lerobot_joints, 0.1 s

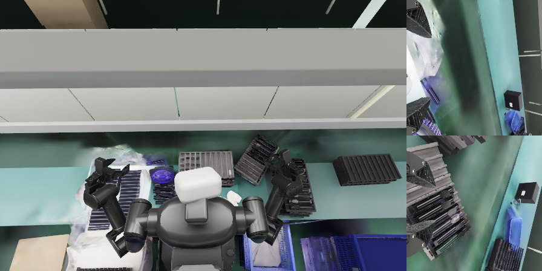R joints 5 -13 -38 -128 35 50 88, 393 -444 223, 68 26 -68, 41 -91 6, 55. L joints 12 15 45 -132 -18 55 -81, 376 442 245, 75 -31 -58, -37 -93 1, 92. Camera -91 -12 1440, 47 -2 -88, -2 -100 1
{"right_j1.pos": 5.1, "right_j2.pos": -13.3, "right_j3.pos": -38.0, "right_j4.pos": -127.5, "right_j5.pos": 35.4, "right_j6.pos": 49.9, "right_j7.pos": 88.4, "right_grip.pos": 59, "left_j1.pos": 11.7, "left_j2.pos": 14.6, "left_j3.pos": 45.1, "left_j4.pos": -132.1, "left_j5.pos": -18.4, "left_j6.pos": 55.4, "left_j7.pos": -80.9, "left_grip.pos": 100}

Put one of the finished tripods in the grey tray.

{"right_j1.pos": 4.8, "right_j2.pos": -25.6, "right_j3.pos": -21.2, "right_j4.pos": -124.3, "right_j5.pos": 43.0, "right_j6.pos": 55.3, "right_j7.pos": 87.4, "right_grip.pos": 29, "left_j1.pos": 11.7, "left_j2.pos": 14.6, "left_j3.pos": 45.1, "left_j4.pos": -132.1, "left_j5.pos": -18.4, "left_j6.pos": 55.4, "left_j7.pos": -80.9, "left_grip.pos": 100}
